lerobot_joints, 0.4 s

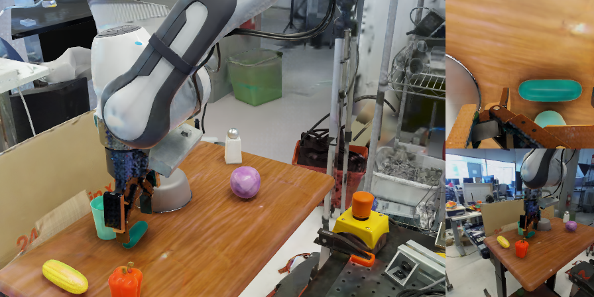R joints 9 36 -1 -109 0 145 -8, 620 91 23, 0 -1 -100, -29 96 -1, 88. Camera 50 649 559, 51 -74 -44, -82 -57 0
{"j1.pos": 9.2, "j2.pos": 36.1, "j3.pos": -0.8, "j4.pos": -109.2, "j5.pos": -0.4, "j6.pos": 145.2, "j7.pos": -8.4, "grip.pos": 100}

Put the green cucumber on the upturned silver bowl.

{"j1.pos": 8.9, "j2.pos": 38.1, "j3.pos": -0.6, "j4.pos": -108.3, "j5.pos": 0.0, "j6.pos": 146.3, "j7.pos": -8.6, "grip.pos": 100}
